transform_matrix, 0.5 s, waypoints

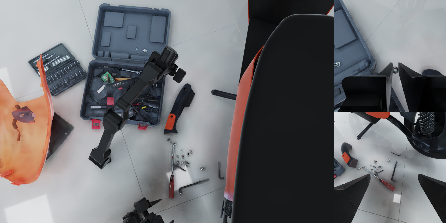R 177 -162 273, 76 2 -65, 2 -100 -1, 86. L 536 384 109, 51 22 -83, 39 -92 0, 8. Camera 296 23 1217, 9 15 -98, 86 -51 0
right matrix: 0.647 0.022 0.762 0.177 0.006 -1.000 0.023 -0.162 0.763 -0.010 -0.647 0.273; gripper: 0.086
left matrix: 0.769 0.387 0.508 0.536 0.321 -0.922 0.218 0.384 0.553 -0.005 -0.833 0.109; gripper: 0.008

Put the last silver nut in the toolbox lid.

right matrix: 0.647 0.022 0.762 0.177 0.007 -1.000 0.023 -0.162 0.763 -0.010 -0.647 0.273
left matrix: 0.630 0.665 0.401 0.438 0.560 -0.747 0.359 0.550 0.538 -0.002 -0.843 0.113; gripper: 0.000
